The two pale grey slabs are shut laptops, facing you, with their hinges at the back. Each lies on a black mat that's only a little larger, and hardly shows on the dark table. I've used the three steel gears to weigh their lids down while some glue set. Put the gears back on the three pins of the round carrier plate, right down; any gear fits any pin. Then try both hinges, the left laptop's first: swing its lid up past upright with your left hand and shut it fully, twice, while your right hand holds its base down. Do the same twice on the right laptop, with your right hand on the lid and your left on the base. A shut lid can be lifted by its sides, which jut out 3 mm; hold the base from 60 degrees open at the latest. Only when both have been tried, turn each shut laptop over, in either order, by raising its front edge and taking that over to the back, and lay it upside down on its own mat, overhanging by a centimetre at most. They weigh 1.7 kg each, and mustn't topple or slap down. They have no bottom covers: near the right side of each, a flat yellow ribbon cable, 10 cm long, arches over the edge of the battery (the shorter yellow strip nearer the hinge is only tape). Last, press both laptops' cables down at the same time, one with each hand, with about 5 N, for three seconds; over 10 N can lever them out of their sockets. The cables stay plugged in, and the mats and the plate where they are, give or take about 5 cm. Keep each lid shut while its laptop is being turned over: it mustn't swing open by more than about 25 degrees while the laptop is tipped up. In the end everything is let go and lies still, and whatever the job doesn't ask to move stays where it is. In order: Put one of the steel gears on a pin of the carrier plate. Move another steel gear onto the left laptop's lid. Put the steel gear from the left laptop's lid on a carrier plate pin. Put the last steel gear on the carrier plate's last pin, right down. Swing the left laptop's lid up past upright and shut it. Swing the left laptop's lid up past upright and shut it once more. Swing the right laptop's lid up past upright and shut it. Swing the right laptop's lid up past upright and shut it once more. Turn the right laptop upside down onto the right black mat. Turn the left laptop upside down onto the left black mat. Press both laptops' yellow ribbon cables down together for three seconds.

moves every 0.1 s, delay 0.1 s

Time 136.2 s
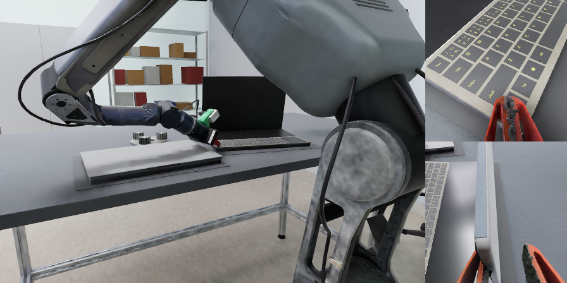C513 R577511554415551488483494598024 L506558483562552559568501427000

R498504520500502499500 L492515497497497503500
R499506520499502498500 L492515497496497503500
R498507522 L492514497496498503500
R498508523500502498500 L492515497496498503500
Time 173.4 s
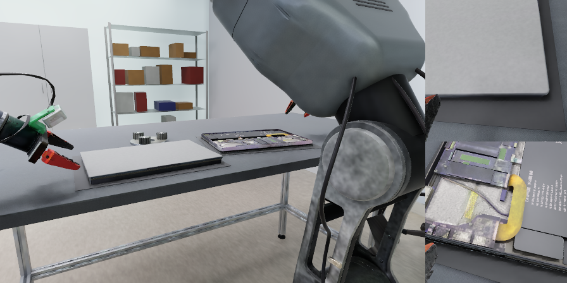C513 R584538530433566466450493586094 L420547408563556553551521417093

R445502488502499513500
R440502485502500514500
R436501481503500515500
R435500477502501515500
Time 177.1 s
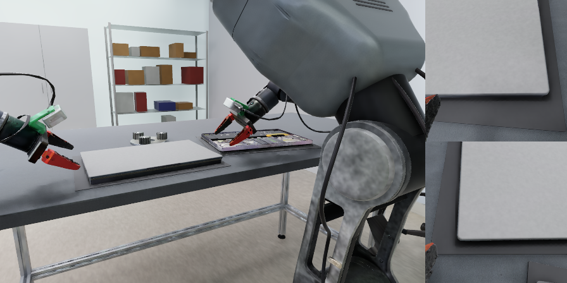C513 R510546457424562479459480589094 L420547408564556553552519417093

R499515500493500496500 L504515502493501496500
R499510501495500498500 L502510502496501498500
R498510502496500498500 L502509502497500498500
R499511501495500497500 L502511502496500497500
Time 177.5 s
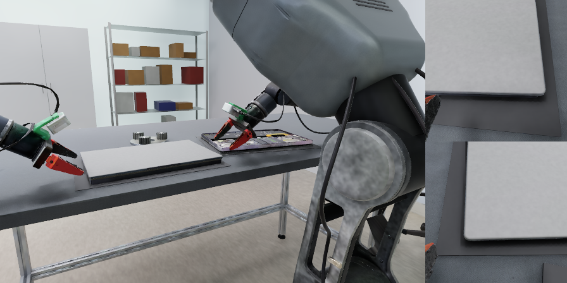C513 R510550456426562474458488590094 L422552408566557548553510416093

R498512502495501497500 L502513501495500497500
R497510503495501498500 L503511502495501497500
R497510502495500498500 L502509502495501497500
R497509502495500497500 L502508502495501497500
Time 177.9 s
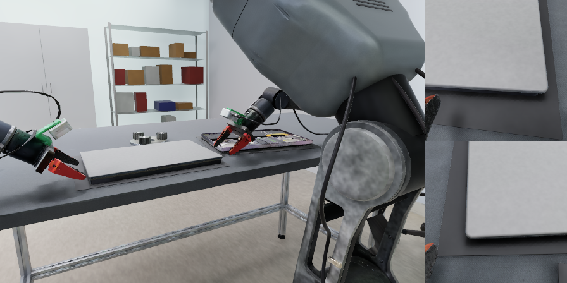C513 R510554455429563469458497591094 L423556408568558544553502415093

R496508502495500497500 L502506503496500497500
R496506502495500498500 L502505503496500498500
R496505502496500499500 L501505502496501498500
R497504503 L501504502
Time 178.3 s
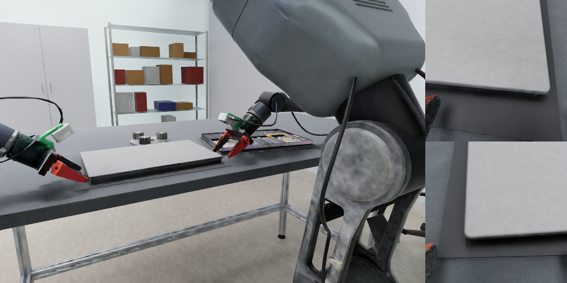C513 R509557455431563464458505590094 L424558409571558541553494416093

R497503502 L501503503
R496502501 L502502503
R495502500 L503502503
R495502500 L503502503
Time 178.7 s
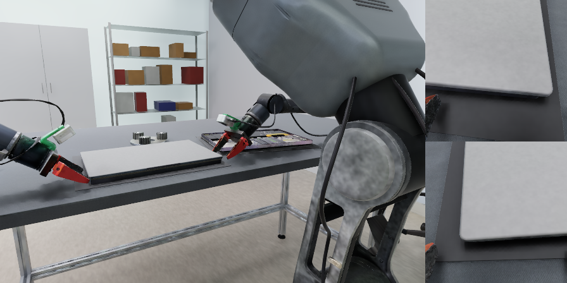C513 R508558455431563463458506590094 L424559409572558539553492415093

R496501500 L503501502
R497500500 L504501502
R497500501 L504500502
R497501501 L503500503
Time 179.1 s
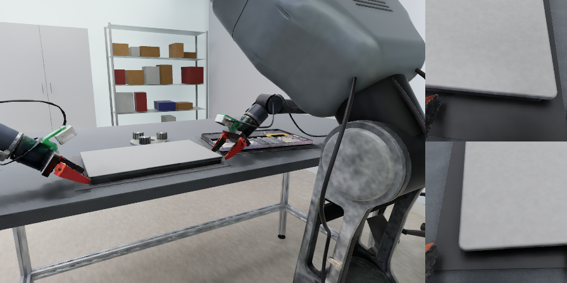C513 R506558454431562463457506590094 L425560410571558540553493415093

R498501501 L503500502
R498501501 L503500502
R498501501 L504500502
R497501501 L503500502
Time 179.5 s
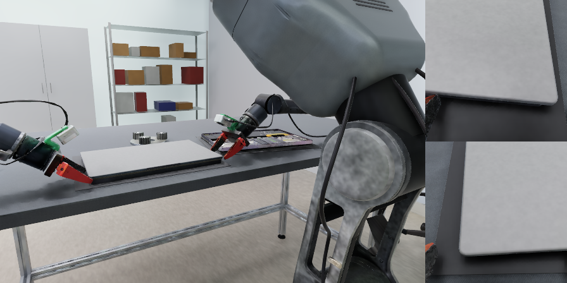C513 R506558454431562463457506590094 L426560410571558540553493415093

R497501501 L503500502
R497500501 L503500502
R496500500 L503500502
R496500500 L504500502
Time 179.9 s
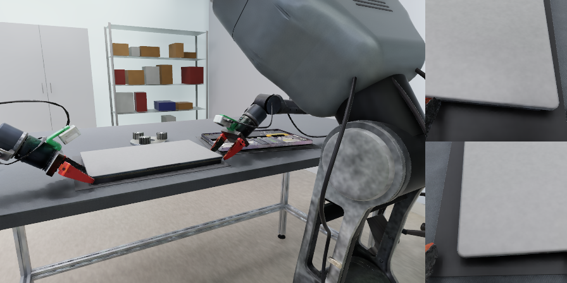C513 R506559454431563463457506590094 L426560411571558540553493416093

R495500499 L505500503
R496500499 L504500503
R496500499 L504500503
R496499500 L504500502
